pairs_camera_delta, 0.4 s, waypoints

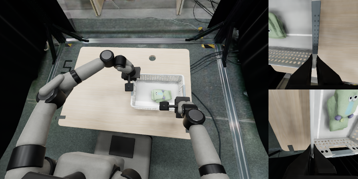R 239 107 720, 11 26 96, 7 -97 25, 6. L 0 -60 811, 21 37 91, -97 0 22, 10. Base. Camera 801, -10 -37 -92

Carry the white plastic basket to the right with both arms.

R: position x=-1 y=+0 z=+2 rotation rx=-0.3 ry=+0.1 rz=-0.3 grip=-6 | L: position x=-1 y=+0 z=+5 rotation rx=-0.1 ry=-0.2 rz=-0.4 grip=-10 | base forward=+0 left=+0 turn_left=+0.0
